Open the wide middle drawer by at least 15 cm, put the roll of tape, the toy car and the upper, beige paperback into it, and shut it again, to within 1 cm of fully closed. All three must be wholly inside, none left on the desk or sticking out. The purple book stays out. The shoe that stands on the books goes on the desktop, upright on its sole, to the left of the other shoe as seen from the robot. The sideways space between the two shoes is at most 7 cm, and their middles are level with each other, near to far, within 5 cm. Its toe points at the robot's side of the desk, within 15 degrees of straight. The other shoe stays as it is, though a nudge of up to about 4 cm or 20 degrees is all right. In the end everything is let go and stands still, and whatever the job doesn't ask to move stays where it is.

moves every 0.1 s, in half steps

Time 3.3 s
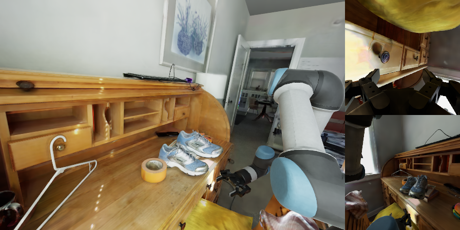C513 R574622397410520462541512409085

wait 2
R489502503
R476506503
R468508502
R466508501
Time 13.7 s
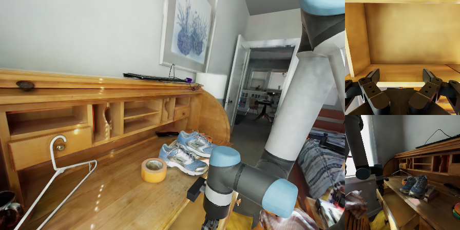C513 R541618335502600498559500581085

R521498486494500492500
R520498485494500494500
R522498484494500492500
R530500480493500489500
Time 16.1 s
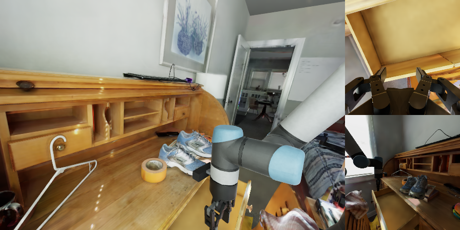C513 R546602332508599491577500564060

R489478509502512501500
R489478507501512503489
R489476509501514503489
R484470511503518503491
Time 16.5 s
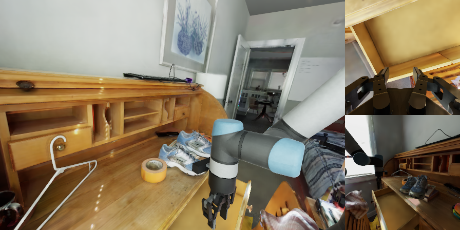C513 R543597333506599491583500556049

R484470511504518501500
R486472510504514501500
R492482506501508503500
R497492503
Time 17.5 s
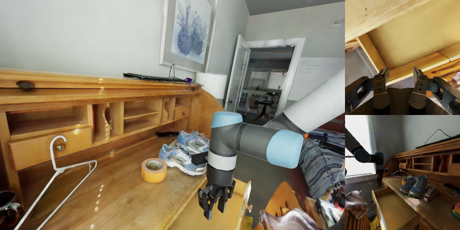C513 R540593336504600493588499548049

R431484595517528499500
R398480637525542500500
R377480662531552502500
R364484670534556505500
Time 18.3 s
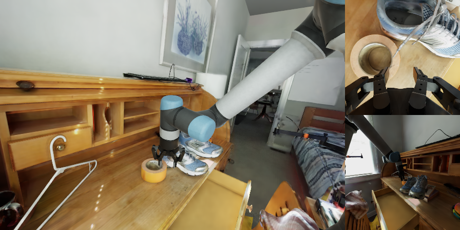C513 R501588385503597524600498492049

R471502530507512504500
R491502508
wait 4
R501502498
R501504496
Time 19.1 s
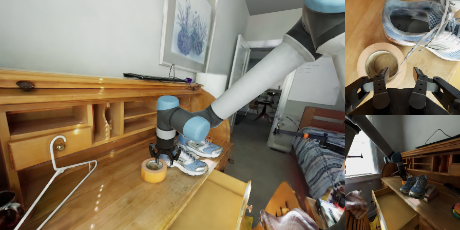C513 R499588388503597525599500489049

R501512498
R500518500
R501522503
R503522503
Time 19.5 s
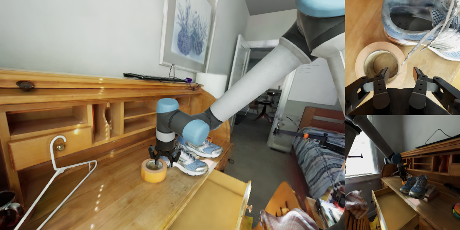C513 R499591388503597526599500489049

R503524505
R504524506
R504524506
R504522506
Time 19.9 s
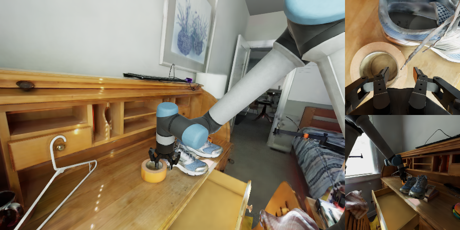C513 R499595389503597526599500489049

R503524505
R503524505
R504524506
R504522506
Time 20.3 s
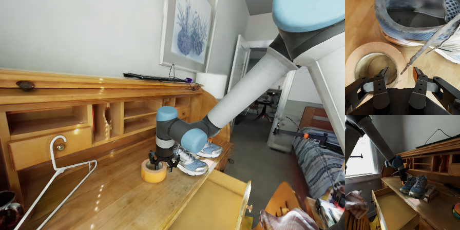C513 R499599390503597526599500489049

R503518503
R503514503
R504508501500500500460
R502504501500500500460
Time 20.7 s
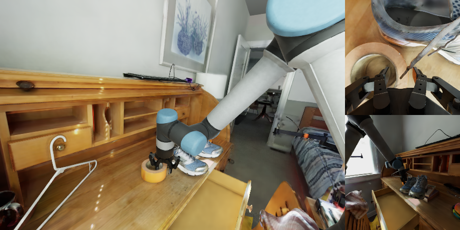C513 R499600391503597526599500489038

R503502499500500500460
R503502499498500499469
R503502499498500499478
R503502499498500499478
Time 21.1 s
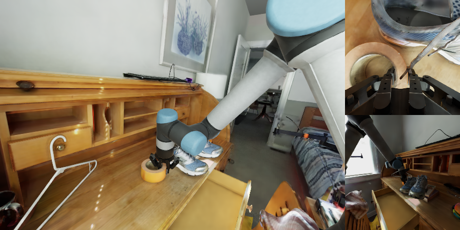C513 R499600391503597526599500489022

R503502499501500498478
hold
hold
hold
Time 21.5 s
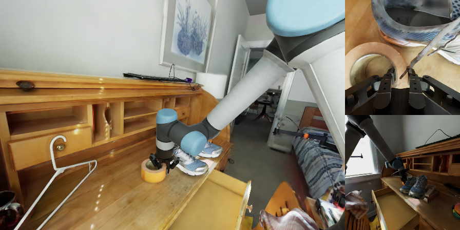C513 R499600391503597526599500489022

hold
R503490499
R503478499
R501478498
R505478497
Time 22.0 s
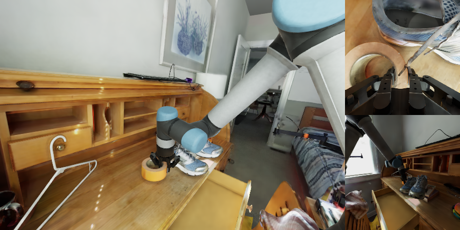C513 R500598390504597525599499489022

R508478494
R511478493
R511484493
R508488494
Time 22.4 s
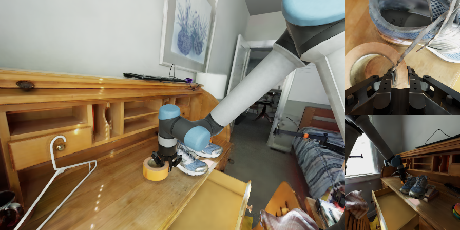C513 R502596388504597525599499489022

R508488494
R508490496
R508490496
R505490497
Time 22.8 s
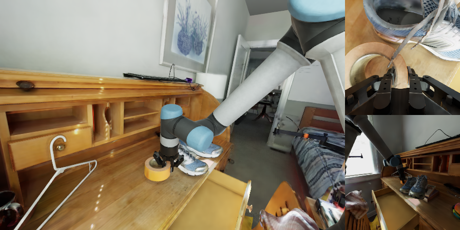C513 R504595387504597525599499489022

R503490499
R503490499
R504490499
R504490499
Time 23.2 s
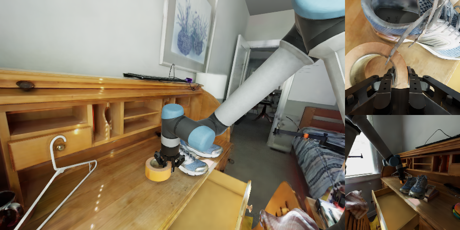C513 R505595386504597525599499489022

R503492499
R502492501
R502492501
R502490501
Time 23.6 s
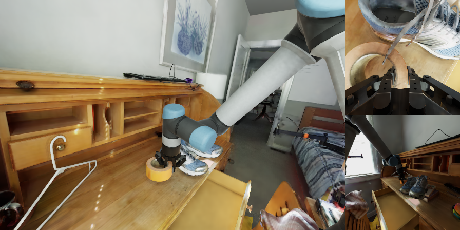C513 R506595386504597525599499489022

R501492498
R503492499
R503492499
R503490499
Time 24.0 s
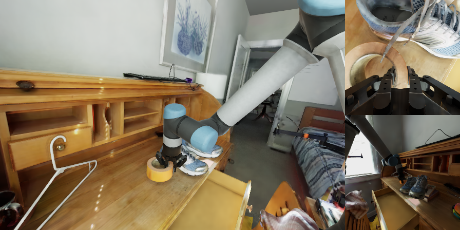C513 R506594385504597525599499489022

R501490498
R500492500
R499494502
R499494502
R499494502
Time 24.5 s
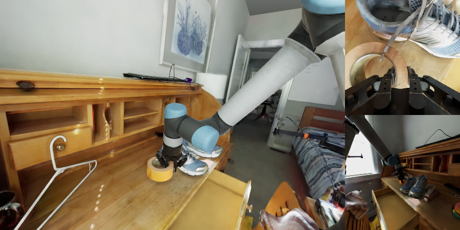C513 R507594385504597525599499489022

R499496502
hold
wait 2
R503500499499498502490
R509500490497492501490
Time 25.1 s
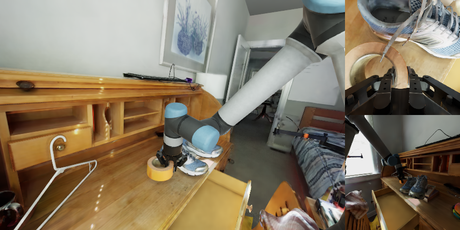C513 R507593385503597525599500490022

R520502479498484499490
R530504468496474499490
R539508458496466499490
R547508448496458501490
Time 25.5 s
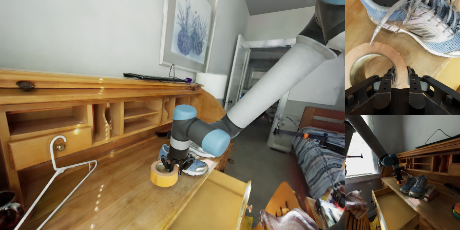C513 R513594379499597523600499507022

R552508439496454499490
R555508434496450501490
R557508430498448499490
R558506426499446502490
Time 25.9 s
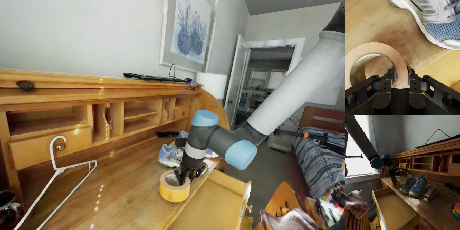C513 R523596367492598520593500538022

R557506422501446503490
R555504423501446503490
R550504426501450503490
R543502432503454503490
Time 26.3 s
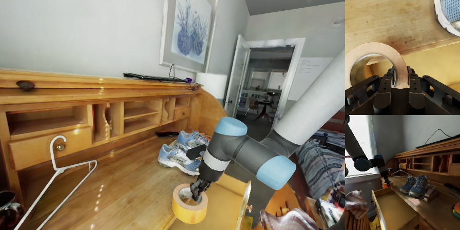C513 R533597353484597517575501566022

R540502437503460503490
R532502447504466501490
R523500461502476501490
R514500477502486501490
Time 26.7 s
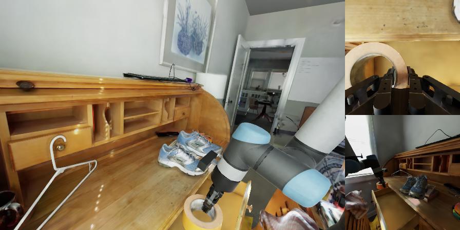C513 R538597344480597515561500580022

R508500490501494503490
hold
hold
hold
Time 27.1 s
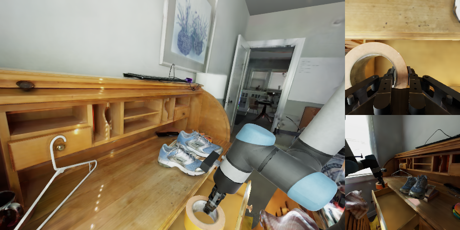C513 R539597343479596516559500581022

hold
R500514500
R500524500
R500534500
R500534500
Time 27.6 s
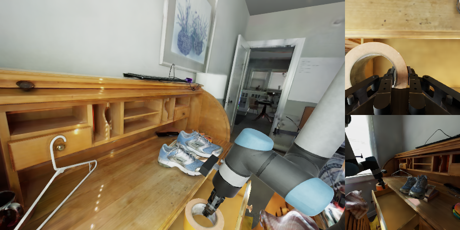C513 R539601343479596516559500581022

R501534498
R501534498
R501534498
R501530498
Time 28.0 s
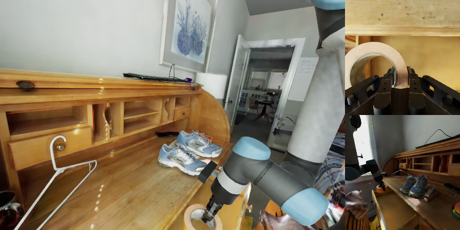C513 R539607343479596516559500581022

R501528498
R501530498
R501534498
R501534498
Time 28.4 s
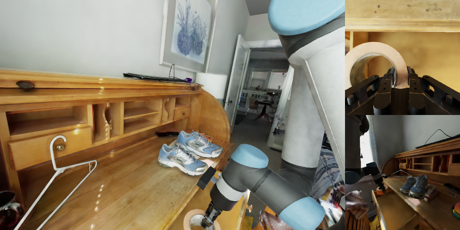C513 R539612343479596516559500581022

R500534500
R498534499
R497534501
R498528499
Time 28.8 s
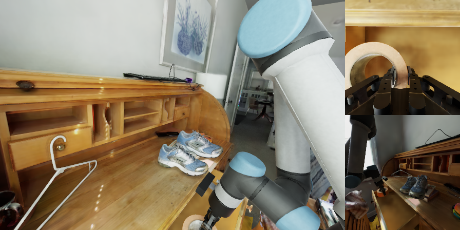C513 R539617343479596515559500581022

R500528500
R500530500
R499534502
R499534502
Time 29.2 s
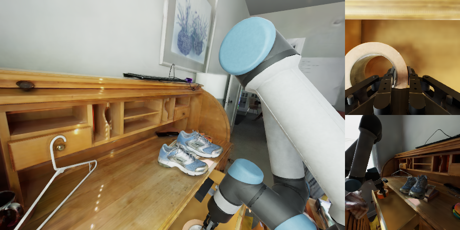C513 R539623343479596515559500581022

R500532500
R500534500
R500530500
R500524500
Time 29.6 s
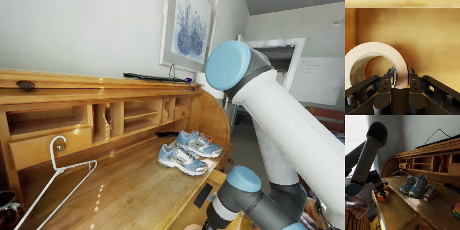C513 R539629343479597515559500581022

R500518500
R499514502
R497512501
R497508501500500500525
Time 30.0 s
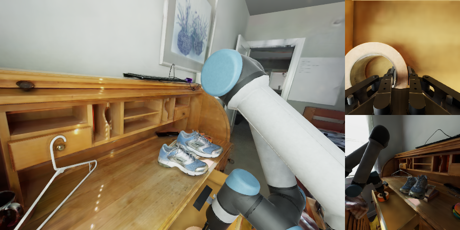C513 R539631343479597515559500581022

R500504500500500500525
R500502500500500500525
R500500500500500500515
hold
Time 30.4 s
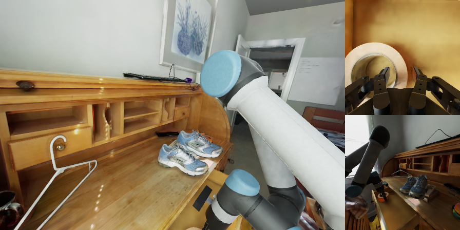C513 R539632343479596516559500581047

hold
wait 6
R500490500
R500478500
R500466500
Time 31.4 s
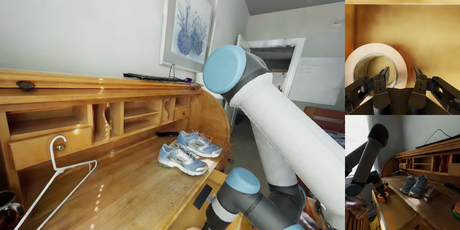C513 R539629343479597515559500581047

R500464500
R500464500
R500466500
R500466500
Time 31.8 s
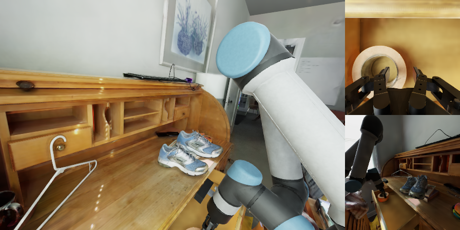C513 R539623343479597515559500581047

R500472500
R502470501500500500511
R502470501500500500511
R503464503500500500510
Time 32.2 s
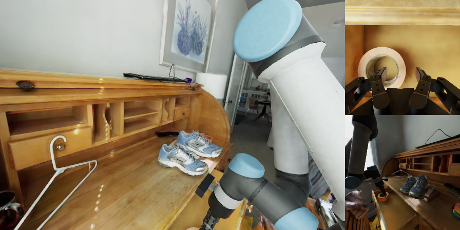C513 R539618343479597515559500581058

R501466503
R503464503
R501466503
R503464503
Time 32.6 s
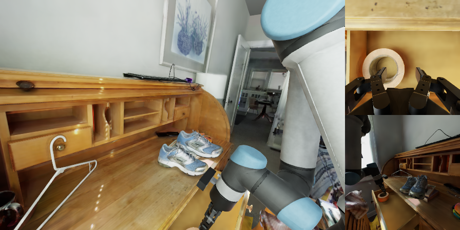C513 R539612344479597515559500581058

R501470503
R503470503500500500514
R501470503500500500514
R503466503500500500512
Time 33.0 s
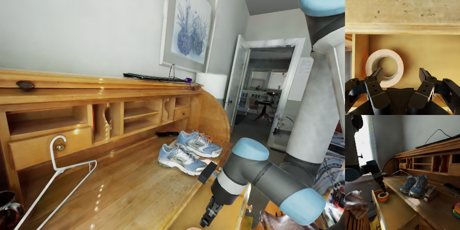C513 R540607344479597515559500581072

R503466503
R503466505
R501466504
R501466504
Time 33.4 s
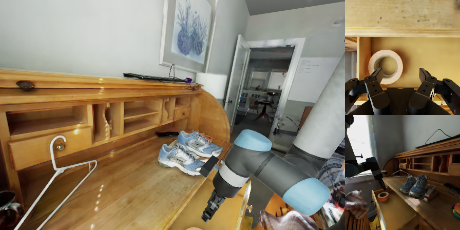C513 R540601345480597515559500581072

R501470504
R501470504502500501513
R500468506502500501513
R502464507502500501511
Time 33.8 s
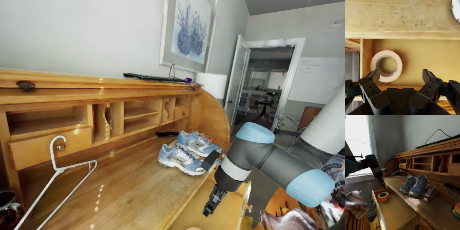C513 R540596345480597515559500581085

R502464507
R501466504
R500466506
R500464506
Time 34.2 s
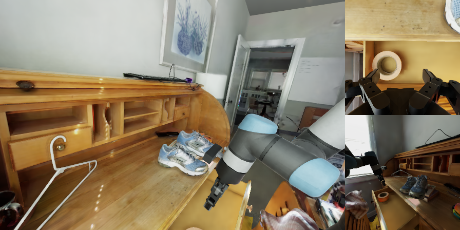C513 R541590346480597515559500581085

R500468506
R499482504
R499494502
R499498502
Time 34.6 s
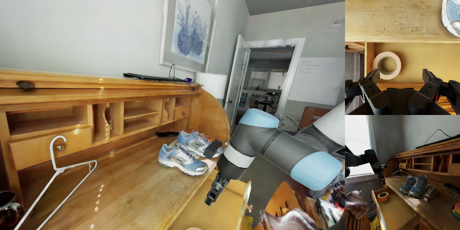C513 R541587346480597515559500581085

hold
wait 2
R496496511
R486486535500498500500
R472472573500496500500
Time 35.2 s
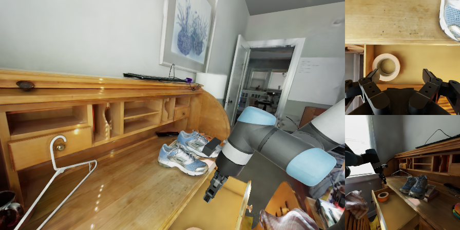C513 R539585350479597515559500581085

R460458609498494499500
R456444641498492499500
R458432665498490499500
R465422682500490500500
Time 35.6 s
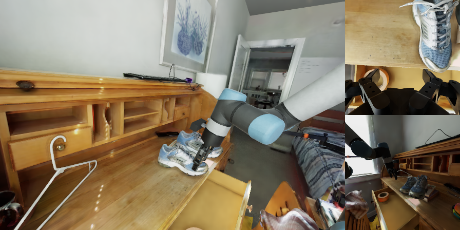C513 R533577371479597514555500583085

R478414690500490500500
R490410690500490500500
R503408682500488500500
R514412669500490500500
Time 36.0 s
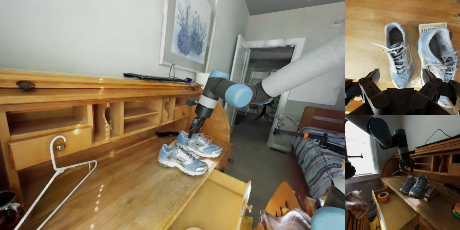C513 R530558410478597512549500587085

R523418649500490500500
R525430624500494500500
R523446592502494501500
R515468556
